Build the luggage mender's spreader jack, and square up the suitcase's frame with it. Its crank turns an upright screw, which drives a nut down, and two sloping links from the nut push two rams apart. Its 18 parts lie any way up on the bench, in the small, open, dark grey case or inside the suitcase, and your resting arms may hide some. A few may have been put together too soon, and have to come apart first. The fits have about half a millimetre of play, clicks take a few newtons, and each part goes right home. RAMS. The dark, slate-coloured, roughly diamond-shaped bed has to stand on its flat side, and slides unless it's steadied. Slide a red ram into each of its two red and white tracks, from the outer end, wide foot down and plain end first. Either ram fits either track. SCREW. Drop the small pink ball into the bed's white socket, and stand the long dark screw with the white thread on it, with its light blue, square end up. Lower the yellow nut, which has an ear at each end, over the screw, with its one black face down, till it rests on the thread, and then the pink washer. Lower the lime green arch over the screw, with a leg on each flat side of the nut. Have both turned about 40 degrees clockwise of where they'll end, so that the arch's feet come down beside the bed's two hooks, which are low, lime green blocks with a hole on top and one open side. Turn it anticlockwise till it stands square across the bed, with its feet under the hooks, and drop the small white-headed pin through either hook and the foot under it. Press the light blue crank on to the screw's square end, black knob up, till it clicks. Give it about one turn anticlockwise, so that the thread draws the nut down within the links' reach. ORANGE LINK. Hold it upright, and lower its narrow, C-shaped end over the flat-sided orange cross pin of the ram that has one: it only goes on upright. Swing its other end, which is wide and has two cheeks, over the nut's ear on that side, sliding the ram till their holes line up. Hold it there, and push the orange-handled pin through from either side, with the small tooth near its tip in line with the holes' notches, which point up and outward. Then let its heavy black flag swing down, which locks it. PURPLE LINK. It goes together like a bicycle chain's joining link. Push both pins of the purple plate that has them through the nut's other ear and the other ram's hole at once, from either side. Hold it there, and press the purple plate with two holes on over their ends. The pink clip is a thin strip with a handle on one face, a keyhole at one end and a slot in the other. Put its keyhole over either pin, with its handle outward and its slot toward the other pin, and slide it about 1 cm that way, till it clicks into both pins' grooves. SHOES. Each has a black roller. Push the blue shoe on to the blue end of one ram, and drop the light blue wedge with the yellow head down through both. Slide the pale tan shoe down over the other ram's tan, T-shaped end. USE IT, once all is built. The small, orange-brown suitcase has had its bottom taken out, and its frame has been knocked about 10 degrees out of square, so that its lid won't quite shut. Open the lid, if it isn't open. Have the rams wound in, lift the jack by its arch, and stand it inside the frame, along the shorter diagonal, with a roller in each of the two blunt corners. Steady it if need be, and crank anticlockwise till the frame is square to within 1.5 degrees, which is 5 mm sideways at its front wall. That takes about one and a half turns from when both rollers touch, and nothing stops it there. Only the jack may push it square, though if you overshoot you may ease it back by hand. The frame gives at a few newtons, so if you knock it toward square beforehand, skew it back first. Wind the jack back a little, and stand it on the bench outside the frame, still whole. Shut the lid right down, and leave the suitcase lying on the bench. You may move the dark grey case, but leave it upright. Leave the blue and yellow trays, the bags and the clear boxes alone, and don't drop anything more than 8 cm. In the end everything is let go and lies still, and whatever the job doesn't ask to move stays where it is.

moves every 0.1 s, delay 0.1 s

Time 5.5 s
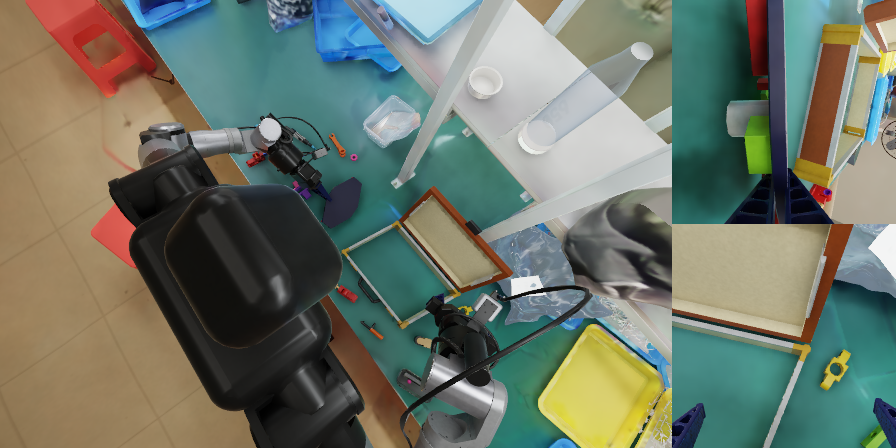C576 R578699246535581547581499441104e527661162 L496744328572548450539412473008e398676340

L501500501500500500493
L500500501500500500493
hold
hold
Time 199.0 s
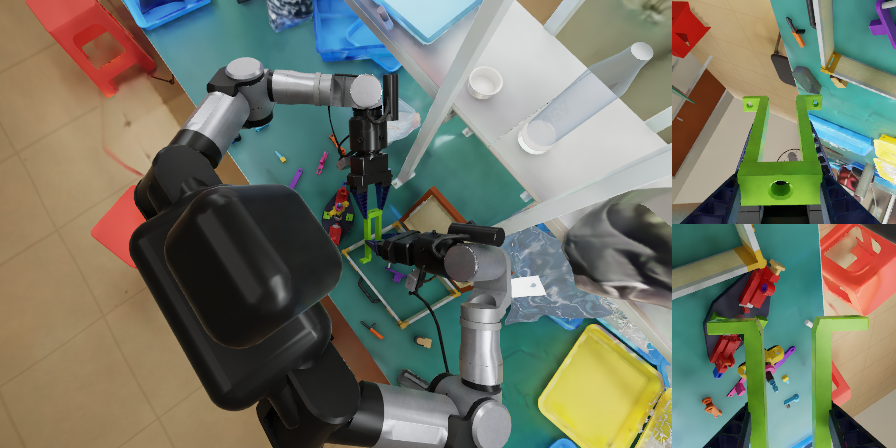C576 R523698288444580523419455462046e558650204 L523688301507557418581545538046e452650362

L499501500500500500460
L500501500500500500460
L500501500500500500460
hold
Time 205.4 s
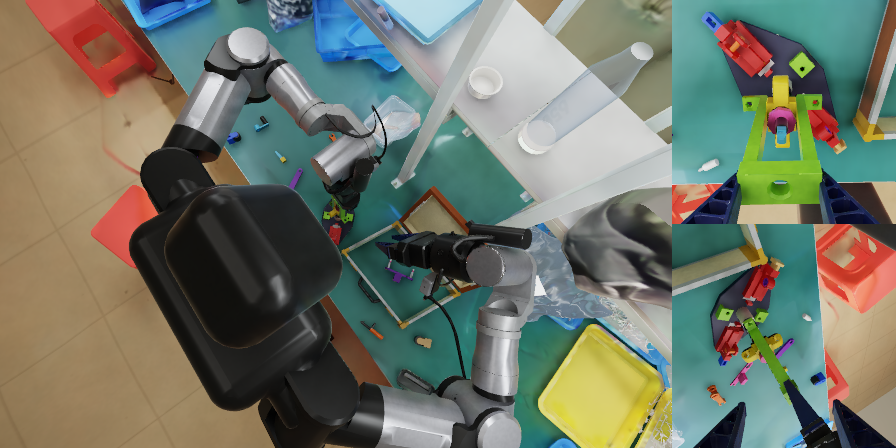C576 R529689286444580523419455462055e560645203 L501711318501600500560499420046e457633363

L500510500
L499511500
L499506500
L499505500
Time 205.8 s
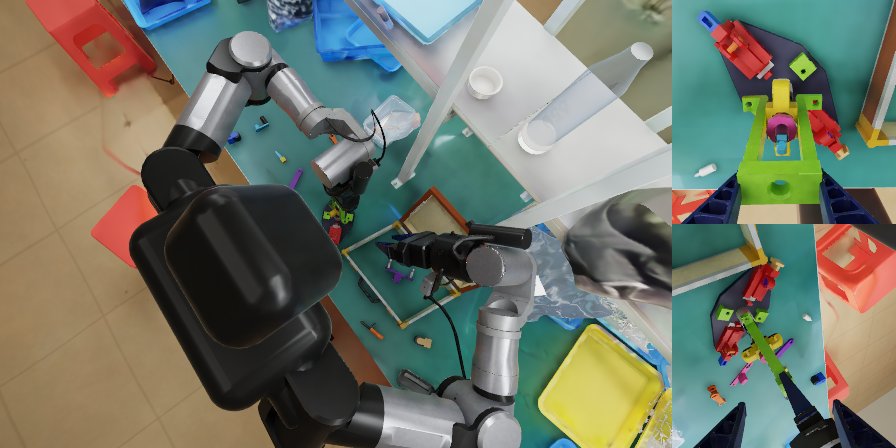C576 R529689286444580523419455462055e560645203 L501714318501600500560499420046e457634363

L500506500
L500507500
L500506500
L499506500
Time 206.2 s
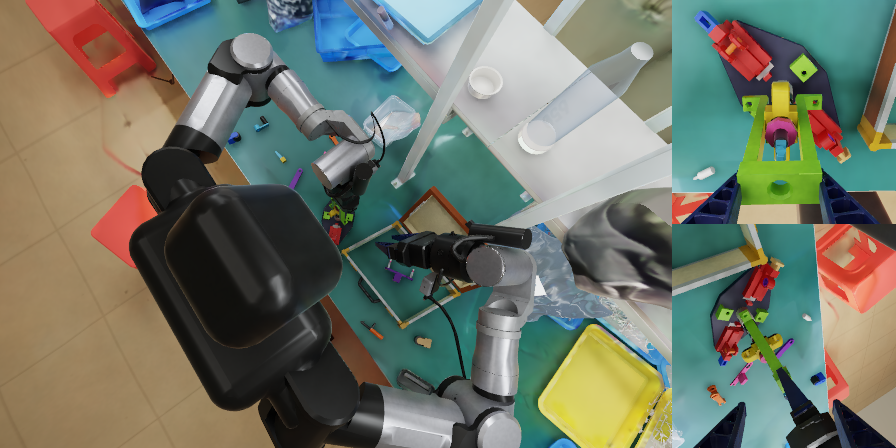C576 R529689286444580523419455462055e560645203 L501716318501600500560499420046e457635363

L499506499
L500504499
hold
hold
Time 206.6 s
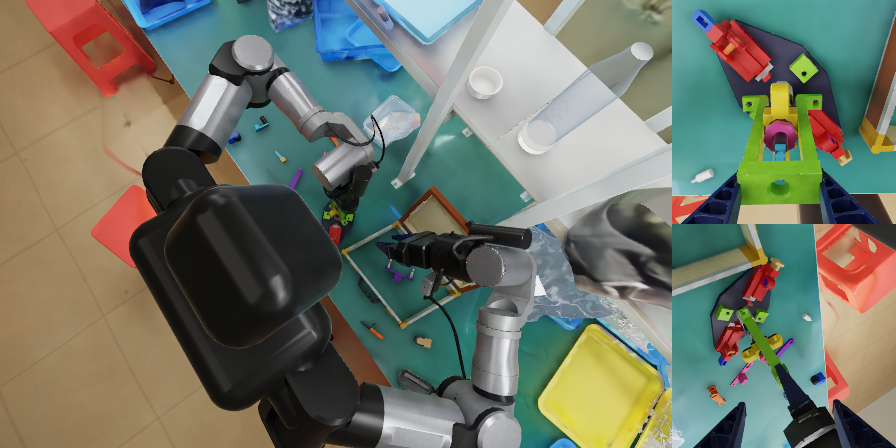C576 R529689286444580523419455462055e560645203 L501717318501600500560499420046e457636363

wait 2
L501501502
L503502503
L502505502
L500507501
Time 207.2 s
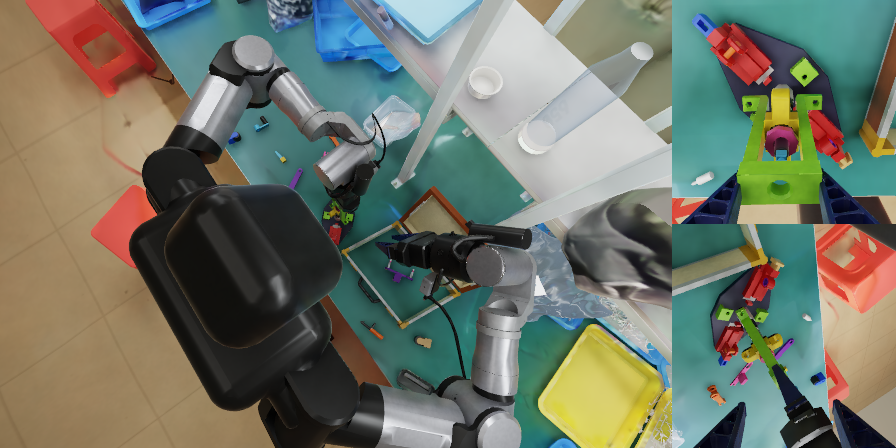C576 R529689286444580523419455462055e560645203 L502718318501600500560499420046e457636363

L499508500
L499508499
L498508498
L497507498
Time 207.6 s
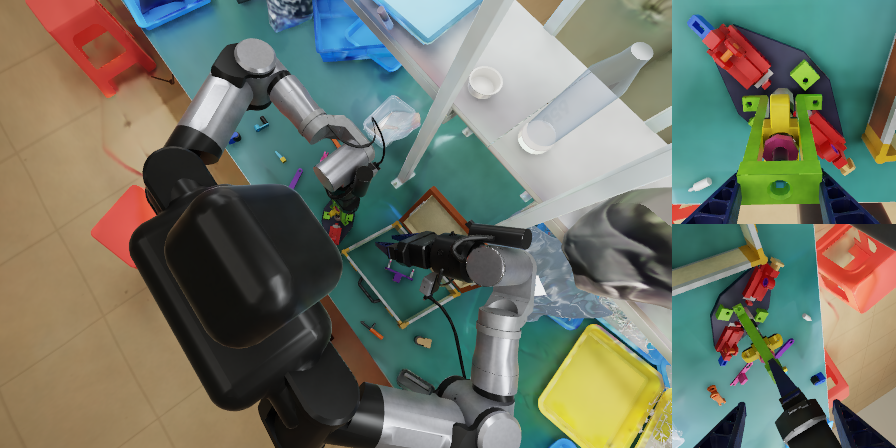C576 R529689286444580523419455462055e560645203 L502721318501600500560499420046e457638363

L498507499
L499506499
L499505500
L500505500
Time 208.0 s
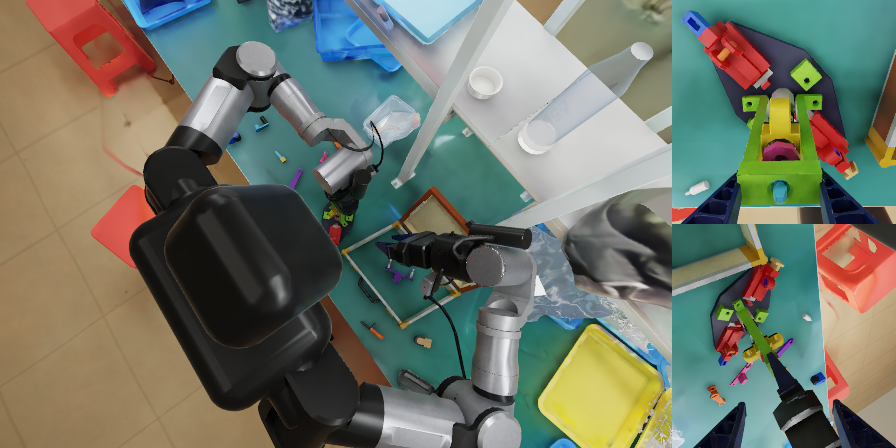C576 R529689286444580523419455462055e560645203 L501724318501600500560499420046e457639362

L500505500
L500505500
L499504500
L499502500
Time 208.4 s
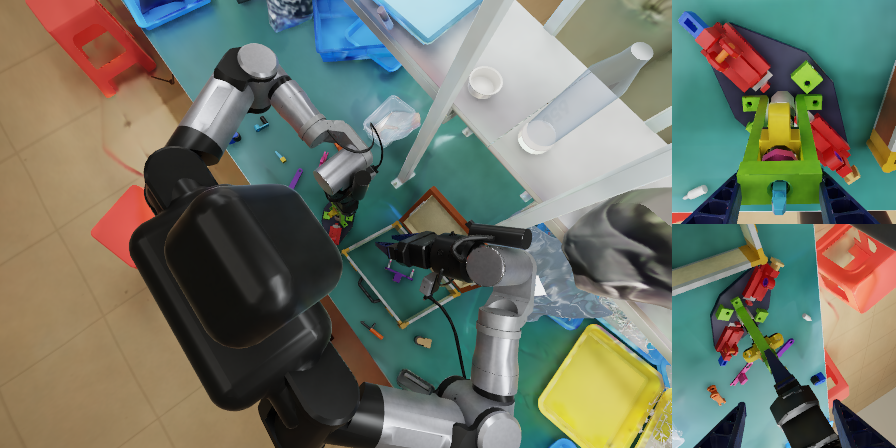C576 R529689286444580523419455462055e560645203 L501726318501600500560499420046e457640362

hold
hold
hold
L500502499500499500508
L500503499
